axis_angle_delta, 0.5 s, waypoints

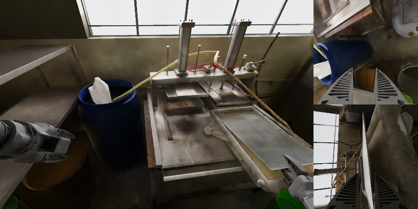R 367 -566 153, 93 -29 -22, -22 6 -97, 41. L 340 357 309, 51 7 -86, -86 13 -50, 59. Base. Camera 54 25 712, 81 0 -59, 0 -100 0

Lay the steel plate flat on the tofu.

right position: -0.3 0.1 0.3; rotation: 0.28 0.96 0.00 17.8; gripper: 8.0
left position: 0.0 0.0 0.0; rotation: -0.07 -0.63 0.78 0.1; gripper: 6.0
base: 0.0 0.0 0.0
